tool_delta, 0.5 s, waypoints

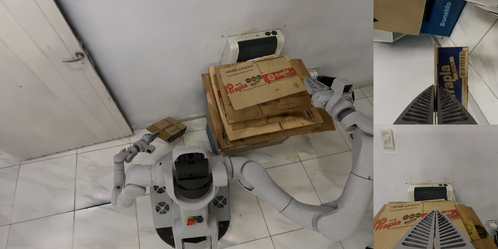R 525 694 577, -13 35 93, 99 0 14, 0. L -233 1401 650, 51 48 72, -27 88 -39, 4. Camera 1735, -1 89 46, 100 1 0

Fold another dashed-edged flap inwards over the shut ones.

R500500500 L498553538501500501496
